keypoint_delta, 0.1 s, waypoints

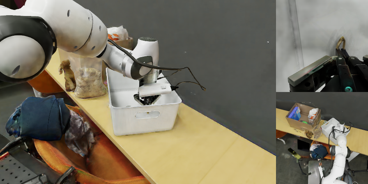R 69 515 669, 7 100 7, -98 8 -19, 5. Camera 549, 2 54 84, 100 -5 0

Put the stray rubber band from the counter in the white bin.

R500500501495500498504500500
